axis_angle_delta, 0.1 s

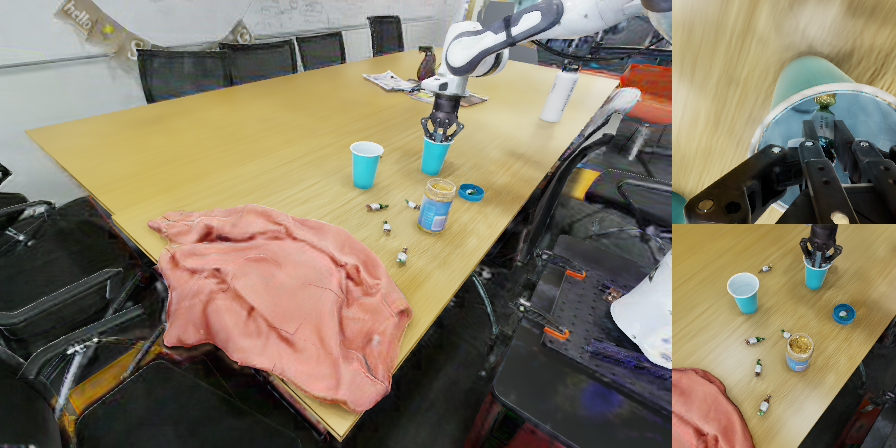R 598 -315 86, -5 13 -99, -95 -31 1, 18. Camera 252 697 533, 46 -65 -60, -79 -61 5

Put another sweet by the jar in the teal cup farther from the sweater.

position: 0.0 0.1 0.1; rotation: 0.61 -0.38 -0.70 0.7; gripper: 3.3
